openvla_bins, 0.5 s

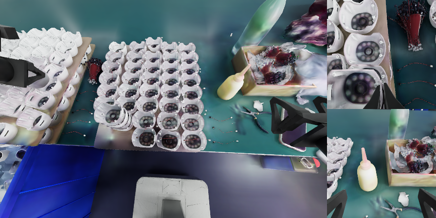R 296 -15 254, 4 -72 69, 100 1 -5, 89. L -394 -108 367, -3 -16 99, 98 18 6, 5. Camera 424, -2 -40 -92

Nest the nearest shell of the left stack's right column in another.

128 128 128 128 128 128 252 128 131 133 128 128 128 0
